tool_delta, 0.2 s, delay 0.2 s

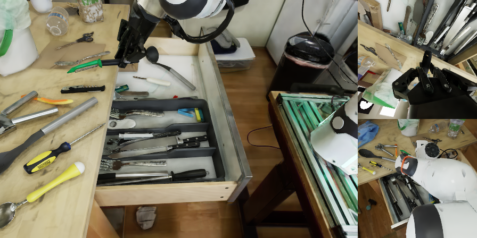R -142 359 521, -52 85 -7, 44 19 -88, 25. Camera 666, 5 76 65, 100 -6 0

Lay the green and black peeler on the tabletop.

R458469533506501510475
